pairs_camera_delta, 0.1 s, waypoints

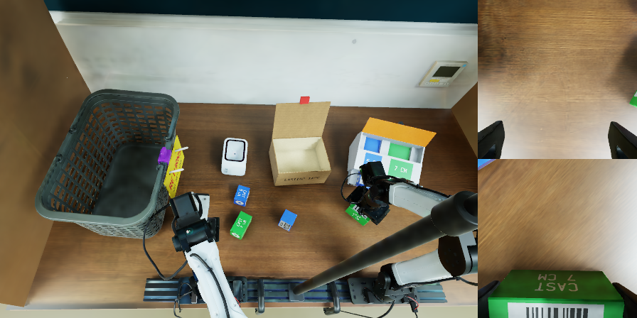R 430 173 984, 14 37 92, 71 61 -35, 77. L -118 205 856, -5 13 99, 100 0 5, 75. Camera 940, 4 -54 -84

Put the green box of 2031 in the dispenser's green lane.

R: position x=+1 y=-22 z=-34 rotation rx=-0.4 ry=-0.2 rz=-0.2 grip=-6 | L: position x=+0 y=-1 z=-1 rotation rx=+0.1 ry=+0.0 rz=-0.2 grip=+1
